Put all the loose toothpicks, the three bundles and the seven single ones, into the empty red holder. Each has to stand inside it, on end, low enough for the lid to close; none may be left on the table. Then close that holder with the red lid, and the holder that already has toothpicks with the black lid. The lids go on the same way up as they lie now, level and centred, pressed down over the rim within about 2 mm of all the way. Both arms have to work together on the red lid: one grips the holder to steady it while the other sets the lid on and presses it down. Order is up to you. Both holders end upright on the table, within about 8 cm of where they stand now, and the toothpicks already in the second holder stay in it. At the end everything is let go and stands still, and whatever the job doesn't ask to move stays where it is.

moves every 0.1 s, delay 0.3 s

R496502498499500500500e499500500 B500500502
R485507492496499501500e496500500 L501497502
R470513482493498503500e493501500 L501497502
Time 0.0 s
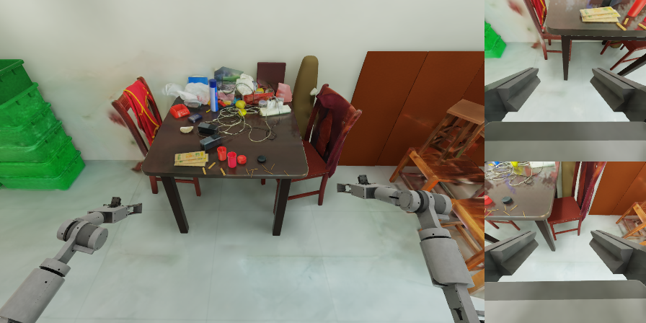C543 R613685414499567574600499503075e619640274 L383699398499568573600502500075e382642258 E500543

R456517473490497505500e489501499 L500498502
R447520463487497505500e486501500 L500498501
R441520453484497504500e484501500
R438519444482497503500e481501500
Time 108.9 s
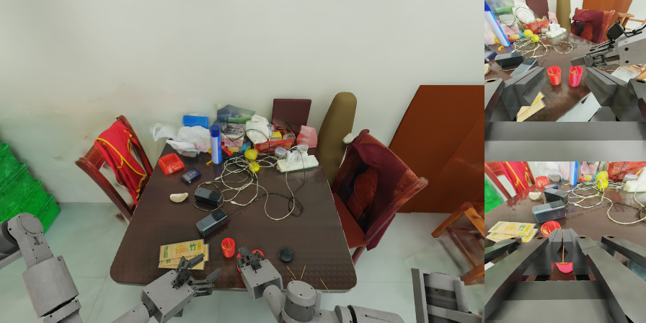C543 R499701346468556576593505535001e602644275 L474685328556546569578500437060e375617316 E500543

R501502498504498500500e503503480
R500502498505498500500e502503476
R500504496504498500500
R500503497504497501500
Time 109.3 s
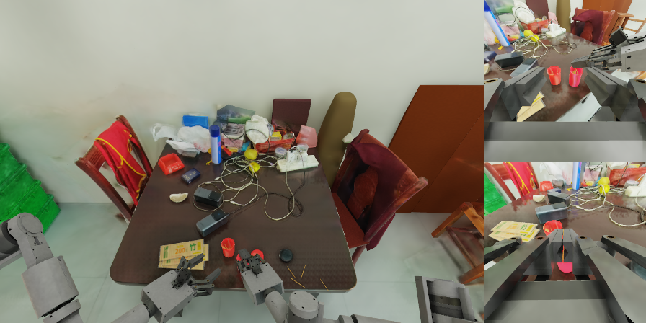C543 R499702345465551579592504539001e604645271 L474685328556546569578500437060e375617316 E500543

R500502497505497501500
R501502498505498500500e501501482
R500502499e498501480
R500503499
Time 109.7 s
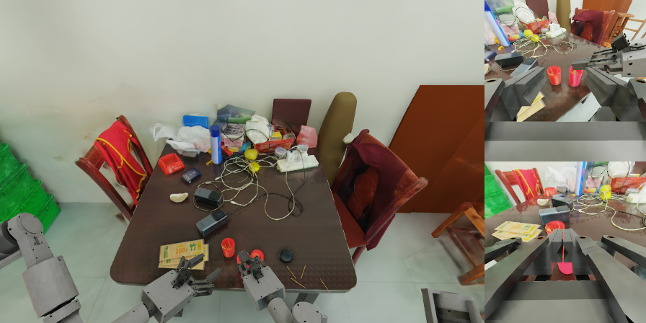C543 R498703344461545581591502542001e605646265 L474685328556546569578500437060e375617316 E500543

R500503499
R500502500
R500502500
R500502500e498500490
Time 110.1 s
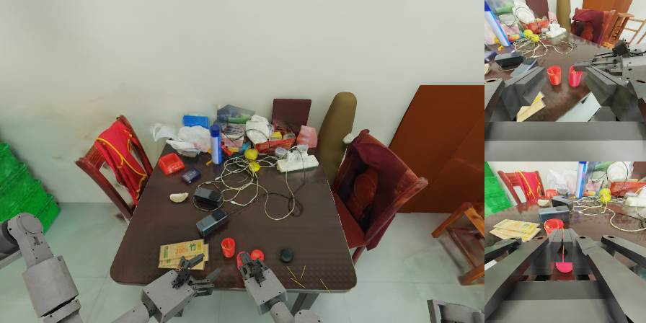C543 R499705343461542582590500543001e605646259 L474685328556546569578500437060e375617316 E500543

Re498500489
hold
hold
hold
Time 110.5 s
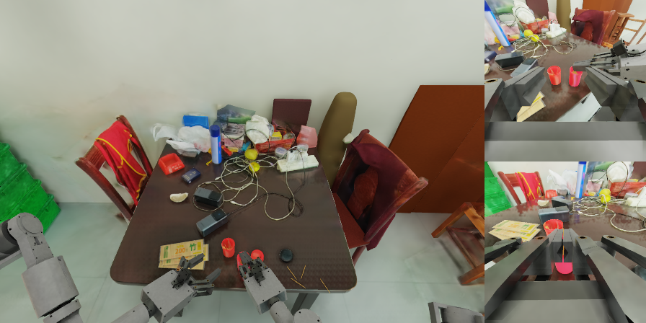C543 R499705344460542582590501543001e605646258 L474685328556546569578500437060e375617316 E500543

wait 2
R500501500500500500511
R500500500500500500511
R500500500500500500508
hold
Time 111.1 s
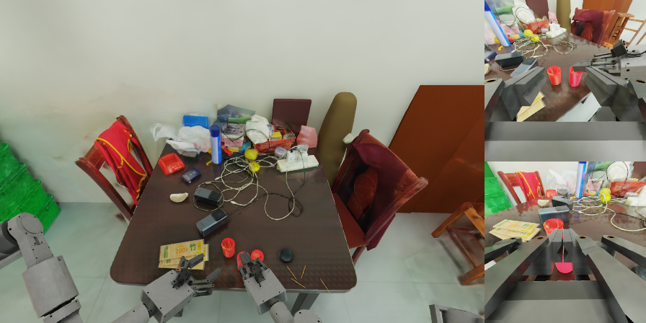C543 R499705344461542582590500543002e605646257 L474685328556546569578500437060e375617316 E500543

hold
hold
hold
R500493500
